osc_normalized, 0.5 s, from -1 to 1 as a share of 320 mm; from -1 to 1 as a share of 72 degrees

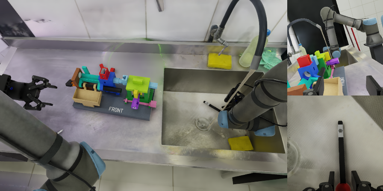R 537 -369 43, 23 30 -93, 83 -56 3, 30. L 383 425 403, -7 -100 -2, -96 7 -27, 67. Camera 73 10 1020, 47 8 -88, 9 -100 -4

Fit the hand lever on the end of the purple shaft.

[0.010, 0.013, -0.040, 0.000, 0.000, 0.000, 0.31, 0.000, 0.000, 0.000, 0.000, 0.000, 0.000, -0.52]
